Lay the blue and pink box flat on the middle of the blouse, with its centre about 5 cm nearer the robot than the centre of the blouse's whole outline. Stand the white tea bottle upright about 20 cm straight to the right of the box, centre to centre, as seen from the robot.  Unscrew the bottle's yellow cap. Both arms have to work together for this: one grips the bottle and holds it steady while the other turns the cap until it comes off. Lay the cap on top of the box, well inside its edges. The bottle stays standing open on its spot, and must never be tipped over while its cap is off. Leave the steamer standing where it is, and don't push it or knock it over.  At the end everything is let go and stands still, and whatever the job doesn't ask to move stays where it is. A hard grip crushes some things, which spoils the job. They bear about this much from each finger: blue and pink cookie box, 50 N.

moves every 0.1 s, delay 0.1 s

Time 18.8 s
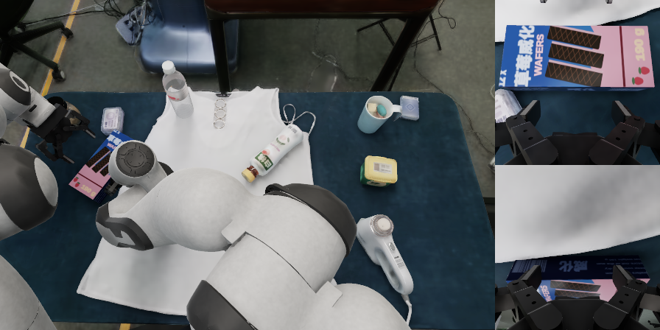C568 R404707329457587524450499413085e503592256 L373707346536591479450500413085e407588273

R494528504 L505528498
R491512507 L508512497
R487500509 L511500494
R486498508 L512497491
R488501507 L512500492
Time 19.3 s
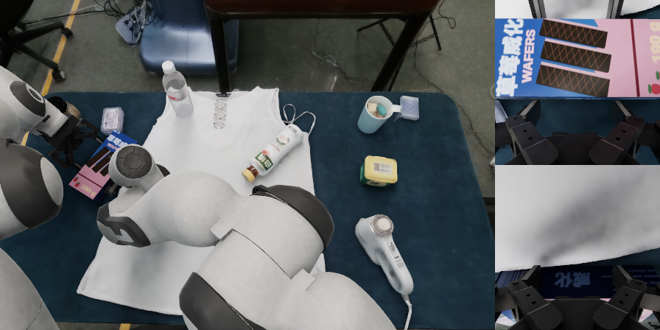C568 R399714331457587524450499413085e499599258 L377714344536591480450500413085e408589274

R491501505 L510501493
R494500504 L509501494
R494491504 L509493494498501498500
R495483504 L509486494498501498500
R495471503 L509474494498501498500
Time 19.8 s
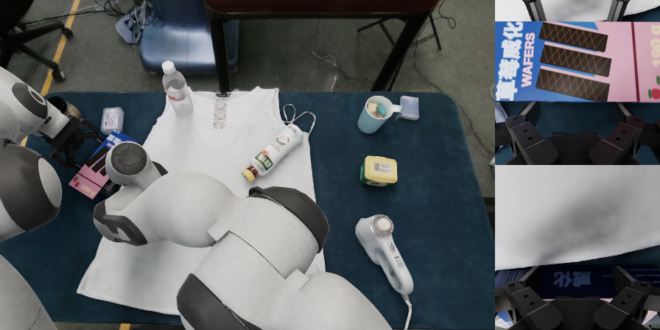C568 R399713332458587524450500413085e498599258 L377711344535592481450501413085e409587272

R495465502 L509469493497501498500
R495477502 L510482492
R495492503 L509497493
R495501503 L509505493
R494497505 L509502495
